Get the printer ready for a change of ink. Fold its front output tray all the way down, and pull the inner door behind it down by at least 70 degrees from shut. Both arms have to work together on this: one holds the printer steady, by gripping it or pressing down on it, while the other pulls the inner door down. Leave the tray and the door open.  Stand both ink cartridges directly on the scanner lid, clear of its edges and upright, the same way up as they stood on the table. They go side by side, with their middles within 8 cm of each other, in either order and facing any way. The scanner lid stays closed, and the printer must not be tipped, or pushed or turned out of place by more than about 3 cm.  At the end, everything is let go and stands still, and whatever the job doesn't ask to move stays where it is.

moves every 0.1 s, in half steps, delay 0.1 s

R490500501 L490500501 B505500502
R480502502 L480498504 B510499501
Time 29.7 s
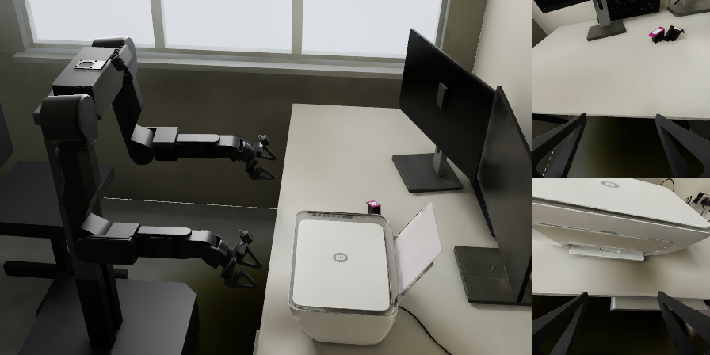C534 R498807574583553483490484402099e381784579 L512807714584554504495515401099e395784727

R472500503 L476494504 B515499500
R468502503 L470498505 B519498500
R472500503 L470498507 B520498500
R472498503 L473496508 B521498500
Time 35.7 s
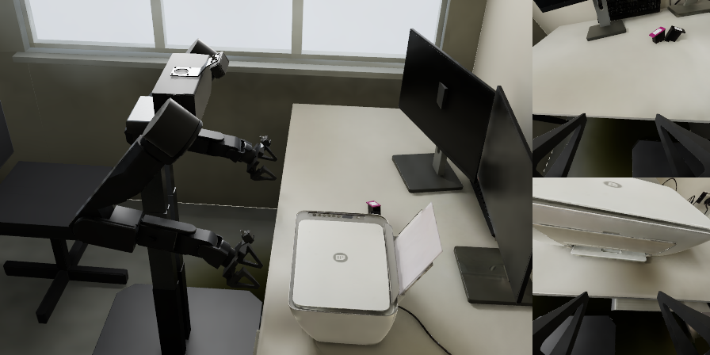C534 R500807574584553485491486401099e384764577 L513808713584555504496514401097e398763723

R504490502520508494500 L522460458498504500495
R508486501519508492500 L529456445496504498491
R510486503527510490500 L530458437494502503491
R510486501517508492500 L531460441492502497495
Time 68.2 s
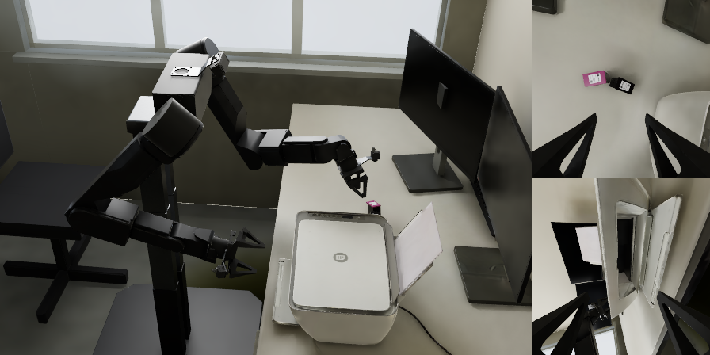C534 R500797582596524489476597503098e380761584 L583798662541590484514476404070e498774705

L521522536499488508500
L519522528495488507500
L520520526495488507500
L516516523495490507500
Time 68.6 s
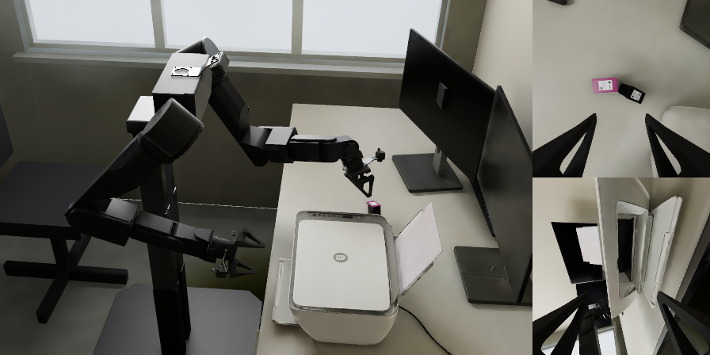C534 R500797582596524489476597503098e380761584 L587802669538591485523475406070e501772707

L513512515494492505500
L511510513496494504500
L509508509496494504500e511490509
L511506511496494502500e513490511
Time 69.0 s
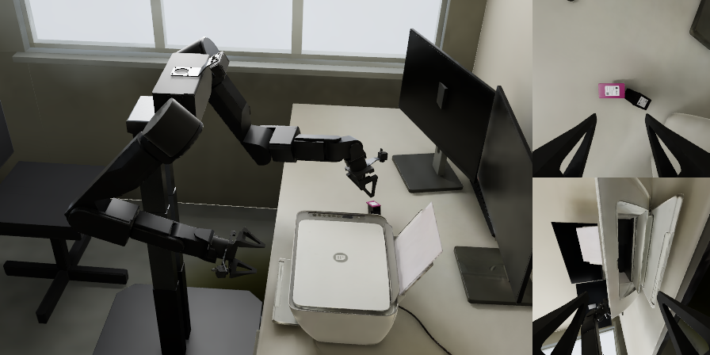C534 R500797582596524489476597503098e380761584 L590804671535592484528473408070e503770707

L512506519500496502500
L507510513498496504500
L505508506
hold
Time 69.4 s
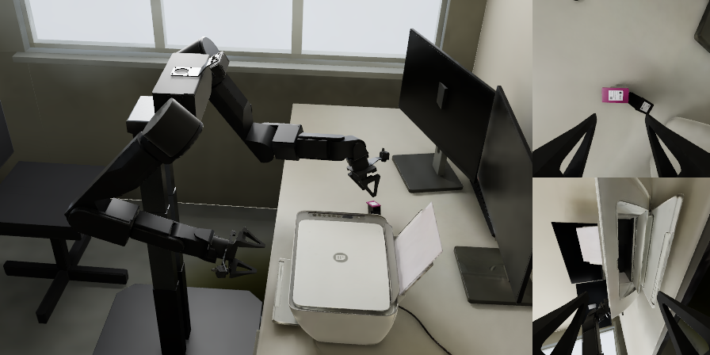C534 R500797582596524489476597503098e380761584 L591806674534593485531474409070e505769709

hold
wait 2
L508518505498502500500
L517538511498504500500
L513550515500502502500
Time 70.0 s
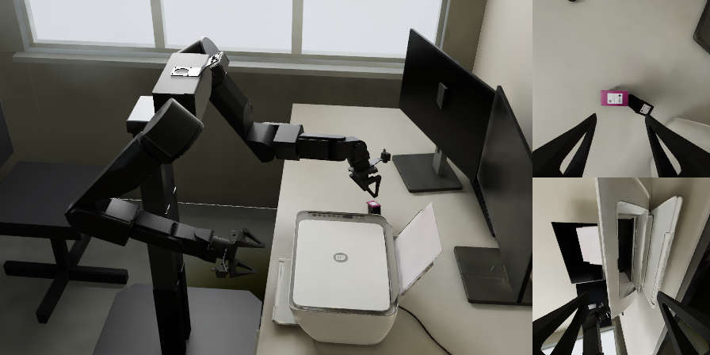C534 R500797582596524489476597503098e380761584 L593808674535592483528472408070e505769709

L509550513500502504500
L503530506
L504522502
L507520493
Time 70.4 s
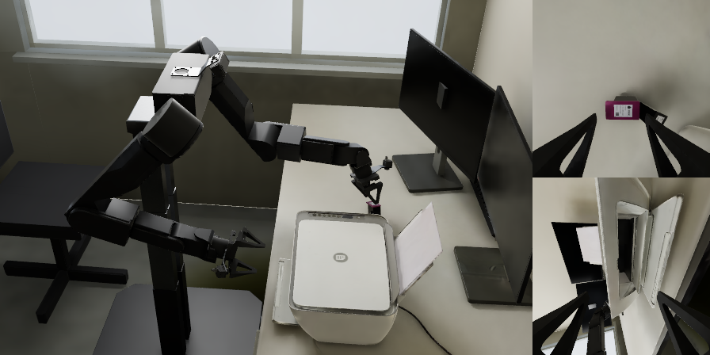C534 R500797582596524489476597503098e380761584 L595815676533593483527473408070e506768708

L505526490
L501526488
L498522482
L494518480
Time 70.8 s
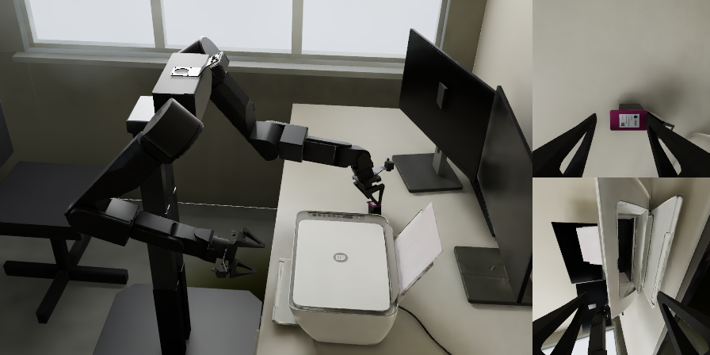C534 R500797582596524489476597503098e380761584 L598818678535592484528474408070e508767708

L490520481
L490524481
L490530479
L488532479
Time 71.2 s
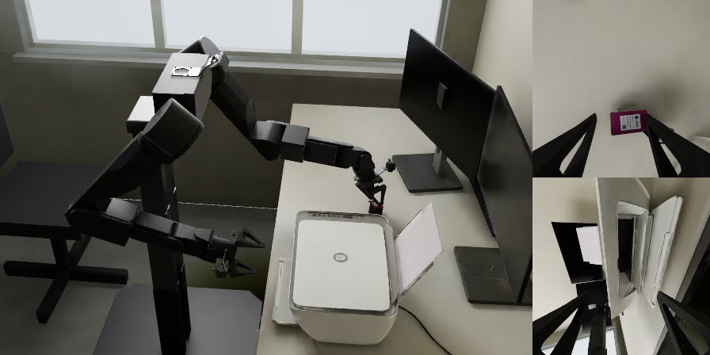C534 R500797582596524489476597503098e380761584 L599819678536592484527473408070e509766707

L484528477499502506500
L480524478499502506500
L480522478499502506495
L480522478499502506495
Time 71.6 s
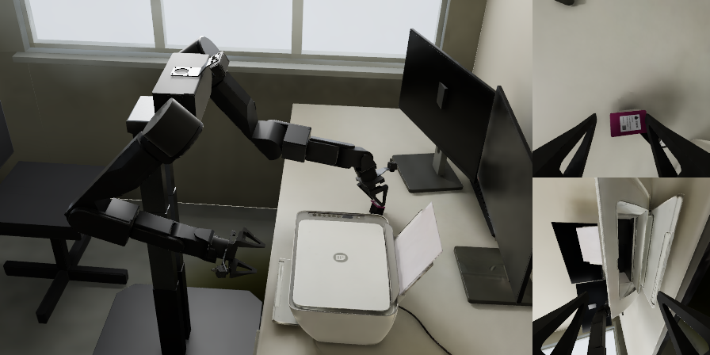C534 R500797582596524489476597503098e380761584 L601819678537591485527473408069e510765707

L480522480499502506491
L480524482499502506491
L481524486499502506491
L481524490499500506491
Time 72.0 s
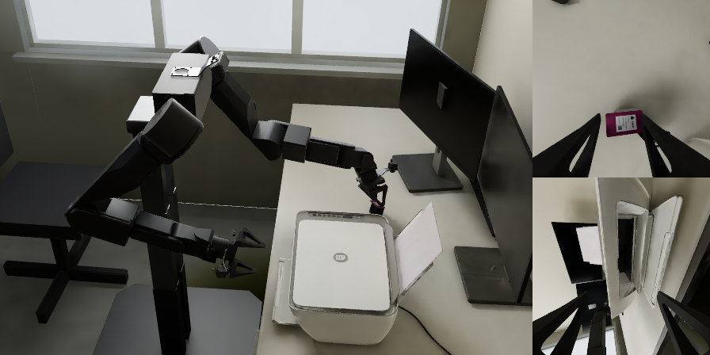C534 R500797582596524489476597503098e380761584 L601818676538591484527472408057e510765706

L479526492499500506491
L479526494501500506491
L478526496501500506491
L480526496501500506491
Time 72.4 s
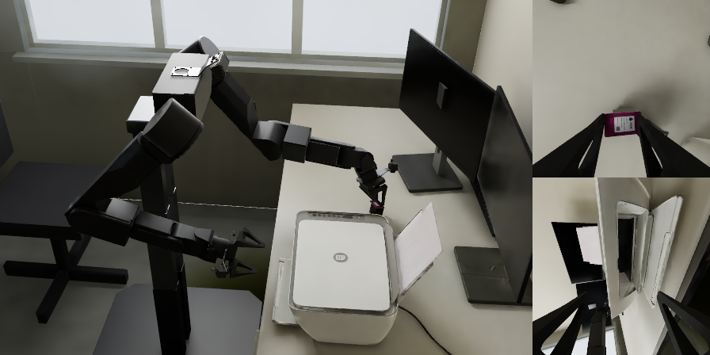C534 R500797582596524489476597503098e380761584 L601818676538591483527472408045e510765706

L479524494501500506491
L479524494501500506491
L479524494499502506491
L479524494499502506491
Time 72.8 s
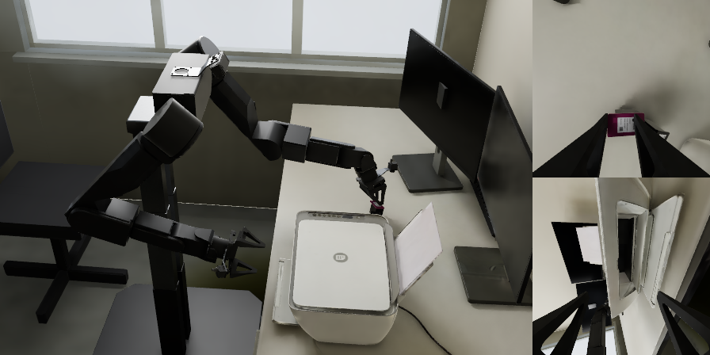C534 R500797582596524489476597503098e380761584 L601818676538591484528472408036e510765706

L479526494501502506491
L479526494501500506491
L479526494501500506491
L479526492501502506491
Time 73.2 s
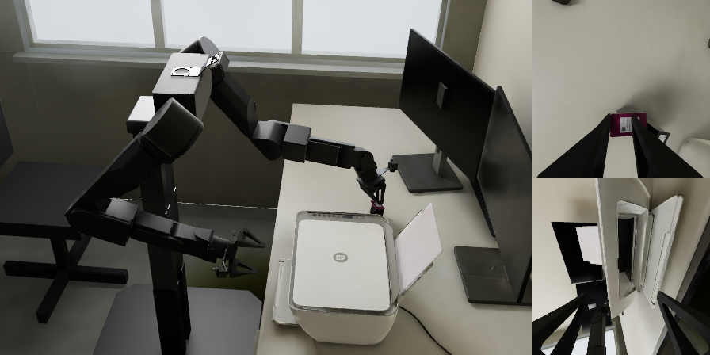C534 R500797582596524489476597503098e380761584 L601818677538591483528472408029e510765706

L479526492501502506491
L477526492501502506491
L477526492501502508491
L477526492501502508491
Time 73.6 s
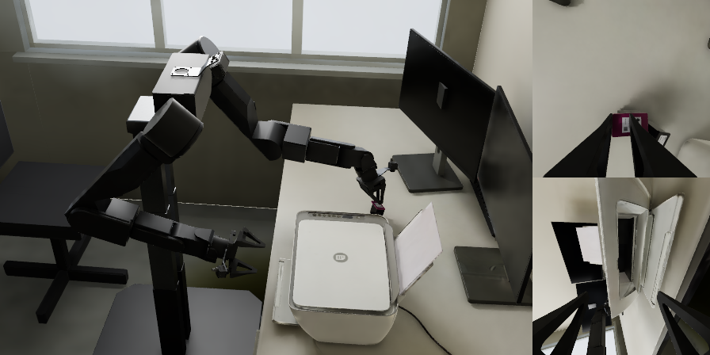C534 R500797582596524489476597503098e380761584 L601818677538591483528472408023e510765706

L477526492501502506491
L477528494501502506491
L477528494501502506495
L477528494501502506491
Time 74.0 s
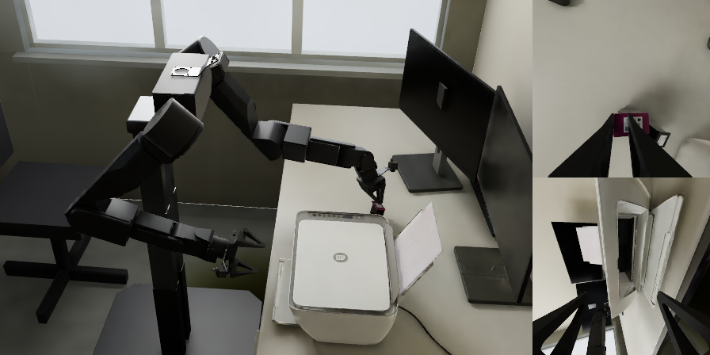C534 R500797582596524489476597503098e380761584 L601818677538591483528472408019e510765706

L477528494501502508495
L477528494501502508495
L477528494501502508495
L477528494501500506505
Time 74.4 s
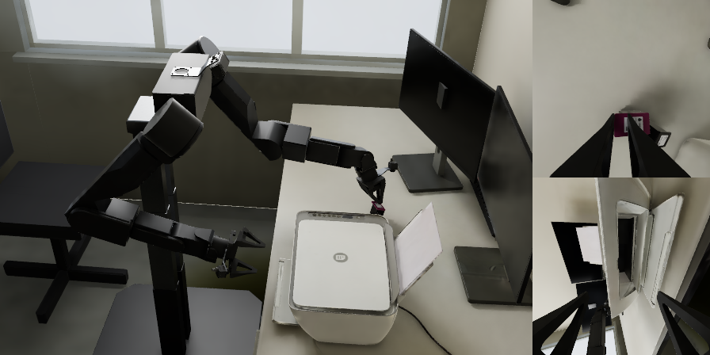C534 R500797582596524489476597503098e380761584 L601818677538591483528472408018e510765706

L477526494501500506500
L479526492501502506500
L481524492501502506505
L483520491500502504505
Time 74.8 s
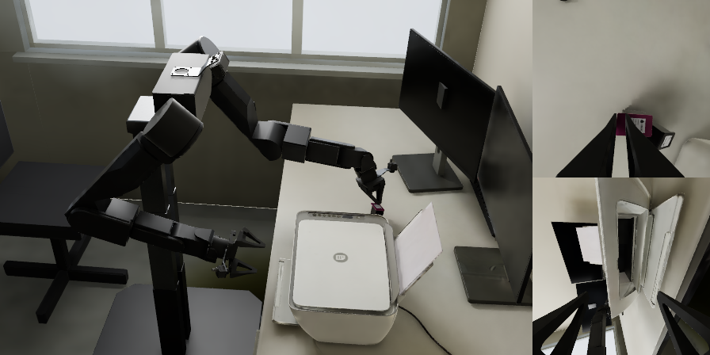C534 R500797582596524489476597503098e380761584 L601819677537591483528472408012e510765706

L483520491
L483520493
L481522494
L481522494501500506506
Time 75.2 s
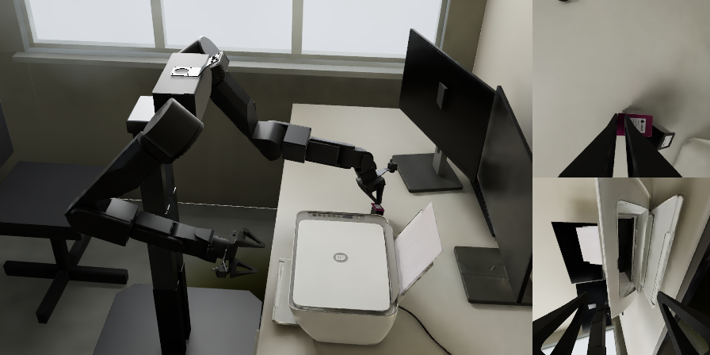C534 R500797582596524489476597503098e380761584 L601819677537591483528472408010e510765706

L486514495501500506514
L492506497500502504506
L498498498
L504490502
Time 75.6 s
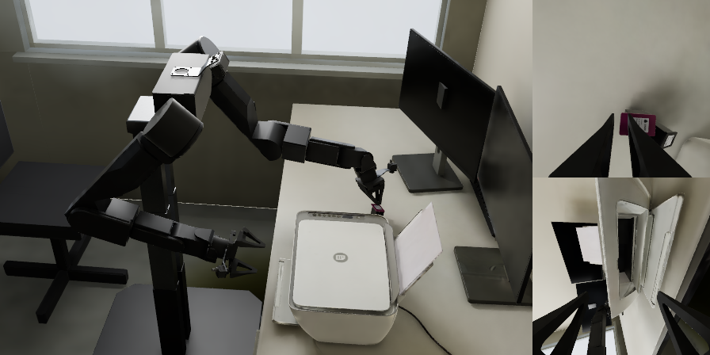C534 R500797582596524489476597503098e380761584 L600819676536592483528472408018e510765706

L501460510502500502506
L500430520502500500506
L511424511503514486509
L519434516504524478506
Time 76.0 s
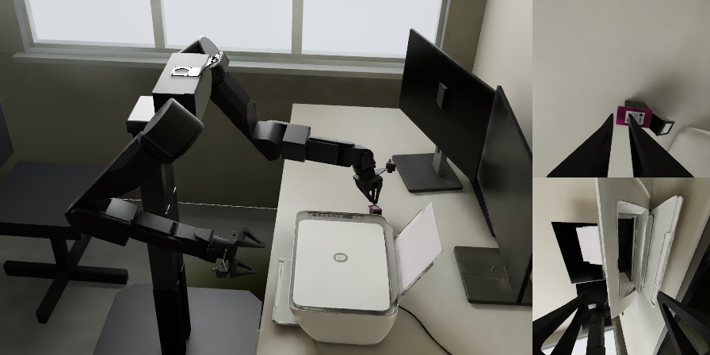C534 R500797582596524489476597503098e380761584 L597815675530594481528472408022e509766707

L510464517506530481507
L503478512507534483500
L505480510505536484506
L507478511505536484505
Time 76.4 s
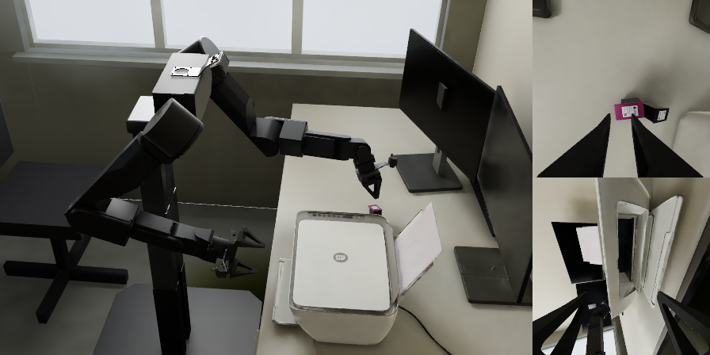C534 R500797582596524489476597503098e380761584 L597811675533591475503472404030e508765714

L507478513507536483507
L507480509507536483505
L507480509507534483507
L509478509505534486505
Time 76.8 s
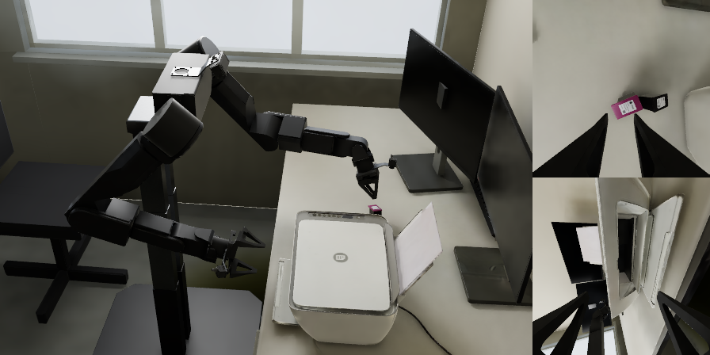C534 R500797582596524489476597503098e380761584 L596810674533589468475475406038e507763720

L509482513505536486506
L513482515507534485500
L519474514507534483507
L519470510506534481505
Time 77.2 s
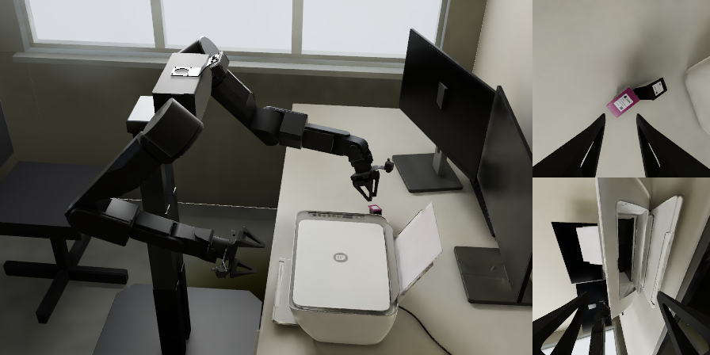C534 R500797582596524489476597503098e380761584 L594811673530587460449479417045e509760724

L515476513507534483507
L513478515507534485505
L516480517509534485507
L518478517507534483500
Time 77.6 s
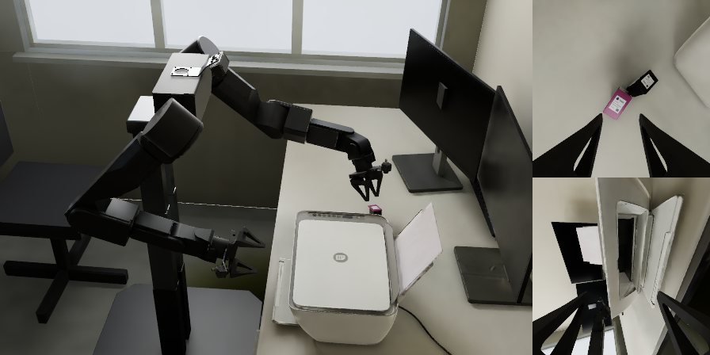C534 R500797582596524489476597503098e380761584 L593810671526585454427486433053e513755727

L517480515507534485506
L516480517509534485500
L517478515509534483507
L516480517507534483505
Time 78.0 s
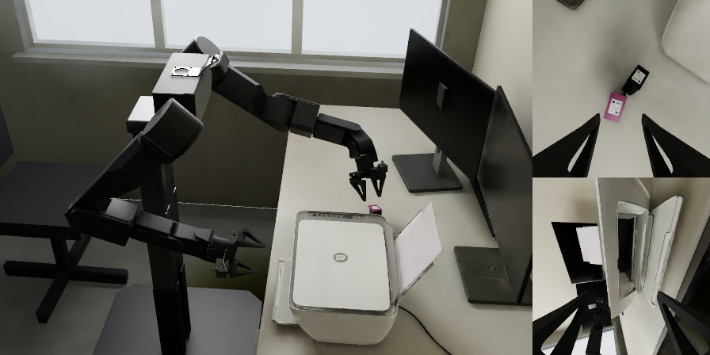C534 R500797582596524489476597503098e380761584 L593809670520584449411494455061e518748727

L516482517505518492500
L518482521506502495500
L513482511
L513482509
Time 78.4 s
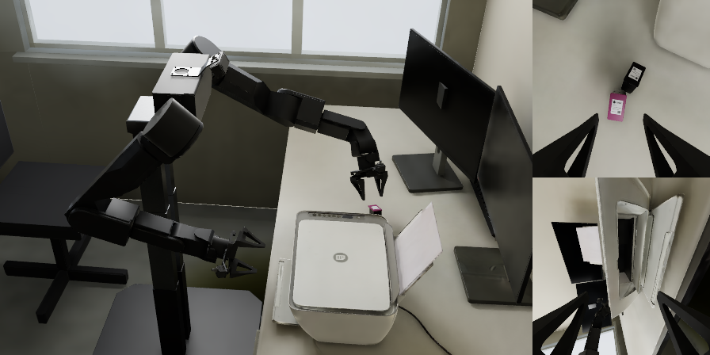C534 R500797582596524489476597503098e380761584 L594809671517584449406498465064e522744727

L511480509
L511482509
L511484509
L508484501
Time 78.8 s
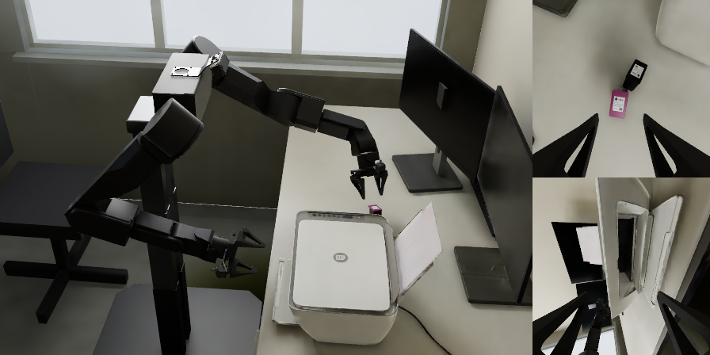C534 R500797582596524489476597503098e380761584 L594809672518584450406499465064e522743727

L506486495
L504494496
hold
hold
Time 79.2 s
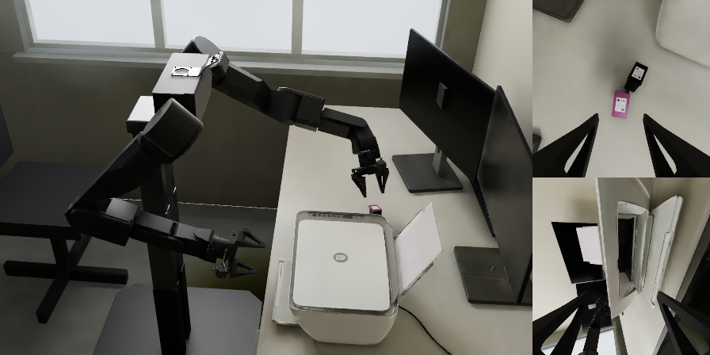C534 R500797582596524489476597503098e380761584 L595807672519584449406500466064e522743728

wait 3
L503518490
L508536477502500502500
L506550473504498504500
L500548454
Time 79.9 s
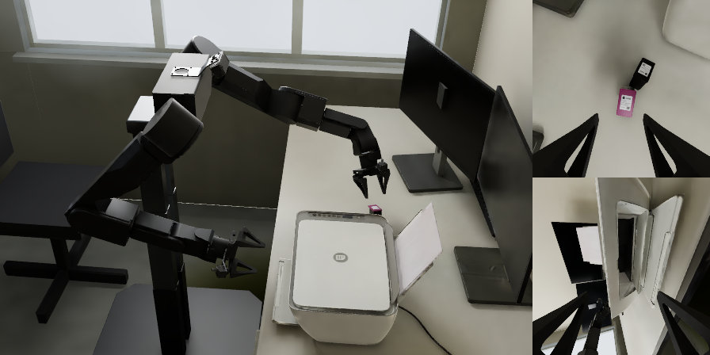C534 R500797582596524489476597503098e380761584 L597810673521585451407502464064e524742726

L495532462
L496528482
L501526488
L499530484
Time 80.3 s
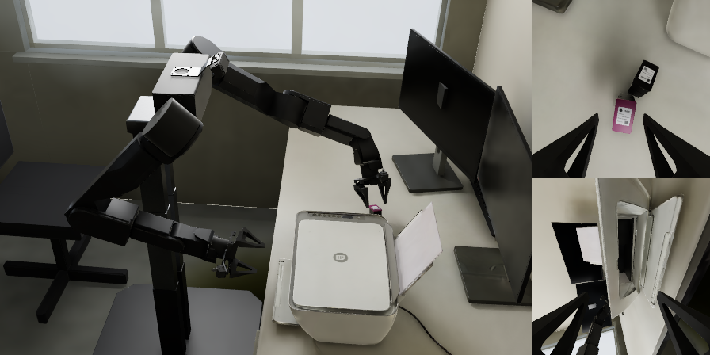C534 R500797582596524489476597503098e380761584 L597816669520585451407502464064e527741719

L494528476
L494524478
L495516484
L497514486
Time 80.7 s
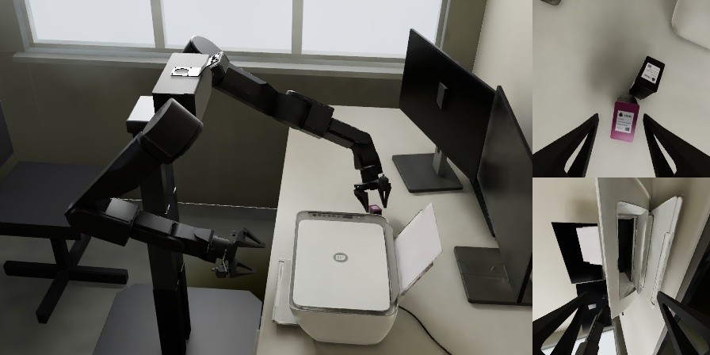C534 R500797582596524489476597503098e380761584 L597820668520585451407501464064e529740715

L498514482
L496518480
L494518478
L492514483
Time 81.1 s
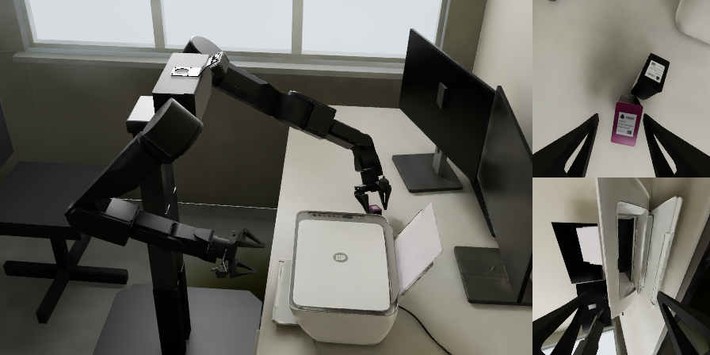C534 R500797582596524489476597503098e380761584 L598822668520585451407501464064e530739712

L495508486
L497504484500500502495
L497504484500502502495
L496502478498502500491
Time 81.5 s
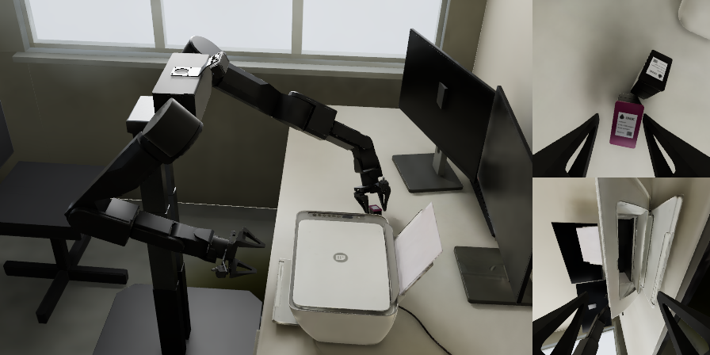C534 R500797582596524489476597503098e380761584 L598824669520585451407501464061e531738711

L496502480500502502491
L494500482496502500491
L497500486498502500491
L498502496500500500491
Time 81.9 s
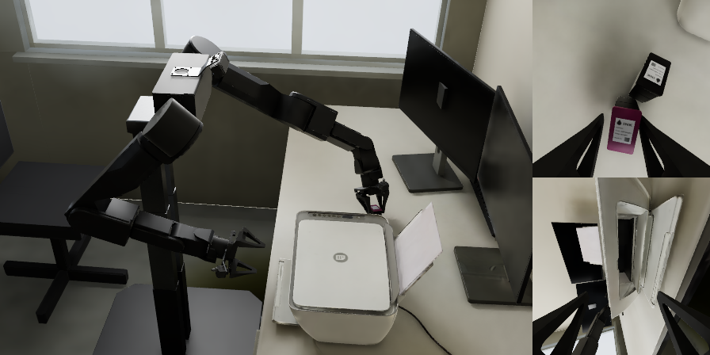C534 R500797582596524489476597503098e380761584 L598824667519585452407501464047e531738709

L498504498500500502491
L498500496498500500491
L498502500502500502491e498504502
L500498504500500500491
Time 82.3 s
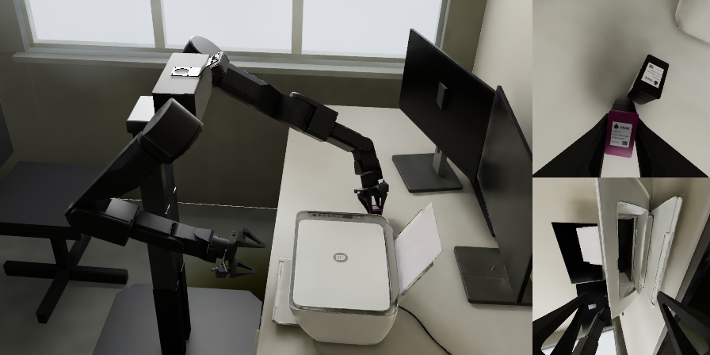C534 R500797582596524489476597503098e380761584 L597824666519586452406501465032e531738708

L504496502498496500491
L500502502500500500491
L500500504500500500495
L498504504502500500495
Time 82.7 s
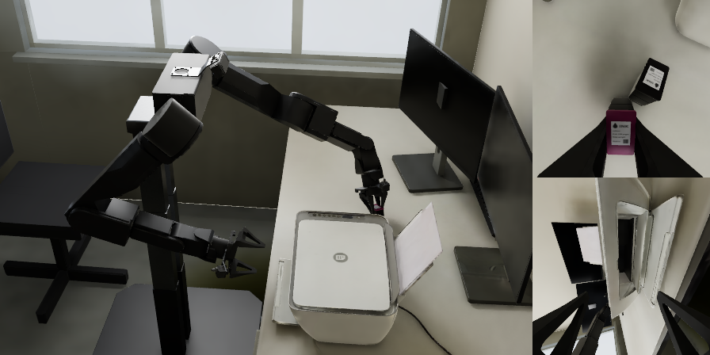C534 R500797582596524489476597503098e380761584 L598823666519585451406501465029e531738709

L496504502500500500495
L500500504500500500505
hold
hold
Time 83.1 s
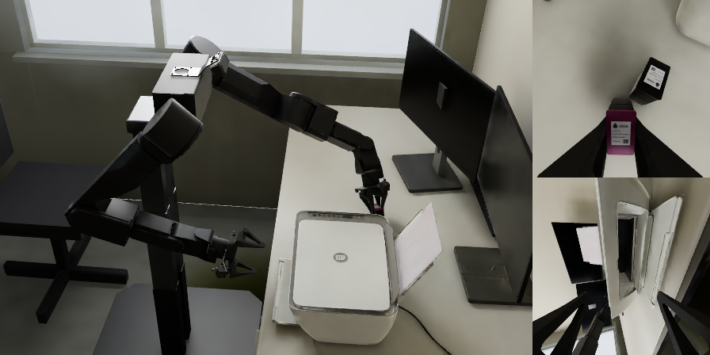C534 R500797582596524489476597503098e380761584 L598823666519585451406501465029e531739709

hold
hold
L500464500
L500430500
L506402495491502493500
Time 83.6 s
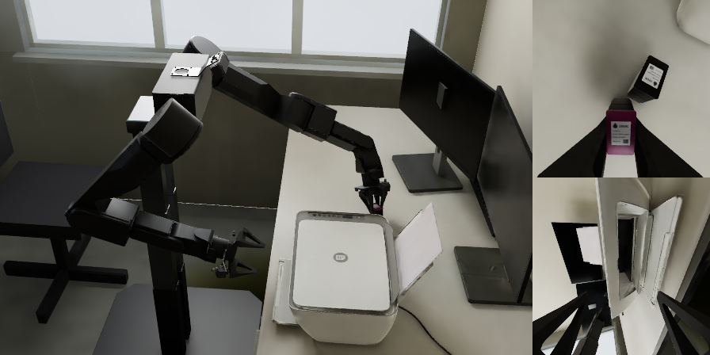C534 R500797582596524489476597503098e380761584 L597820666517587454407499464029e530740712

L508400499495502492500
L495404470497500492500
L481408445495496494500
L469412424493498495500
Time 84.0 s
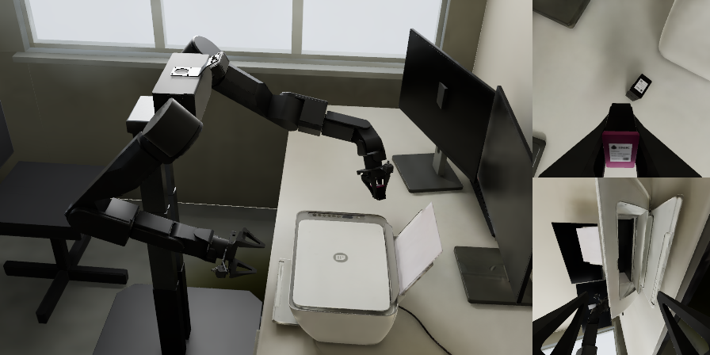C534 R500797582596524489476597503098e380761584 L597802664519586454408500461026e523745721

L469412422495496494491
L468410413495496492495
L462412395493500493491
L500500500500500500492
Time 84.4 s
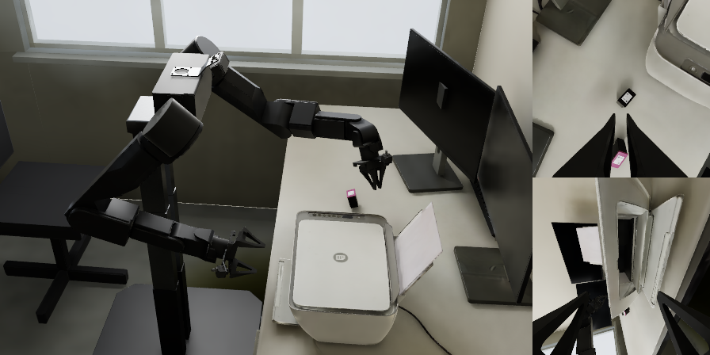C534 R500797582596524489476597503098e380761584 L592787653524587457411502454015e518752721

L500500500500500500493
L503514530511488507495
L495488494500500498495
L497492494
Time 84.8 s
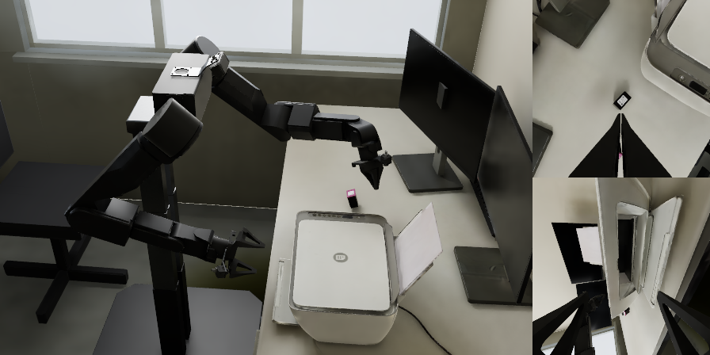C534 R500797582596524489476597503098e380761584 L592786651524587458412502453001e518753719

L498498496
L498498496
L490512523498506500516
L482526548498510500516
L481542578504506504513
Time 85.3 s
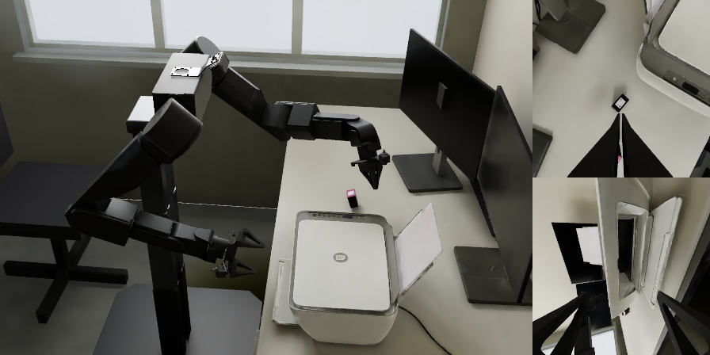C534 R500797582596524489476597503098e380761584 L590786651523586455409502458008e518753720

L488536567505502506500
L489532557502504504517
L485534556502508502517
L481546582504506504510
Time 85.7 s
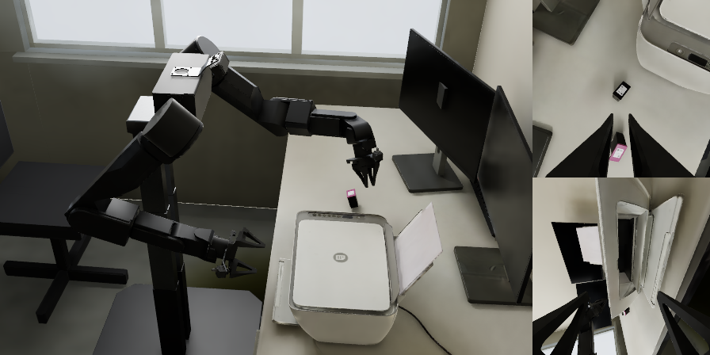C534 R500797582596524489476597503098e380761584 L588790661521586453407502463026e515753727

L486542568507500505500
L484542564507500505516
L479540560504508504516
L479548578506506505510
